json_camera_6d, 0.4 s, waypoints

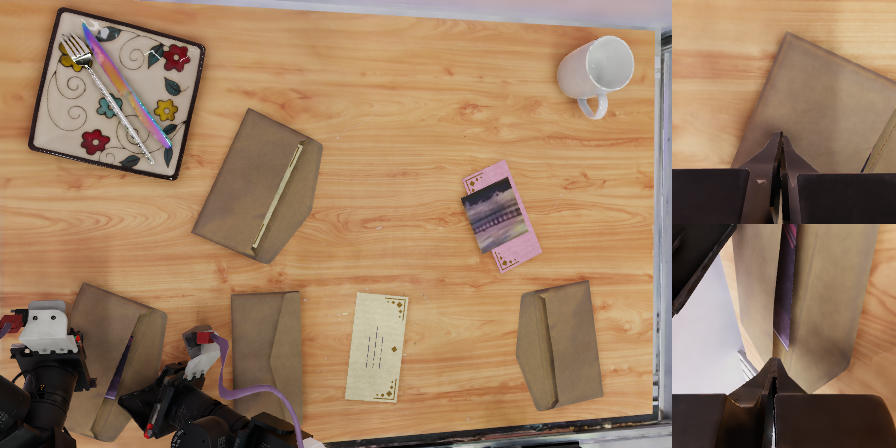R -308 258 789, -86 -35 36, 35 9 93, 0. L -379 165 776, -13 -62 77, 99 -1 16, 0. Camera 857, 18 2 -98
{"right": {"position": [-0.308, 0.258, 0.789], "rotation": [0.361, -0.932, -0.044, 0.352, 0.092, 0.931], "gripper": 0.000}, "left": {"position": [-0.379, 0.165, 0.776], "rotation": [0.091, -0.785, -0.613, 0.987, -0.012, 0.162], "gripper": 0.000}}

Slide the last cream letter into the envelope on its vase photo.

{"right": {"position": [-0.308, 0.256, 0.797], "rotation": [0.374, -0.926, -0.046, 0.356, 0.098, 0.929], "gripper": 0.000}, "left": {"position": [-0.383, 0.171, 0.788], "rotation": [0.076, -0.812, -0.579, 0.987, -0.023, 0.161], "gripper": 0.000}}
